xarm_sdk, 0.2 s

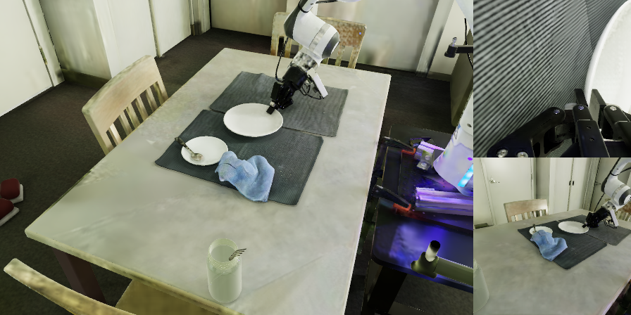R 579 -139 21, 33 71 -62, 26 57 78, 11. Camera 264 914 703, 30 -71 -63, -92 -39 0
arm.set_servo_cartesian([578.6, -138.8, 20.8, 128.5, 0.1, 155.5])
arm.set_gripper_position(109)

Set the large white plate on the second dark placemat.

arm.set_servo_cartesian([578.1, -138.0, 23.0, 128.4, -0.2, 154.9])
arm.set_gripper_position(0)
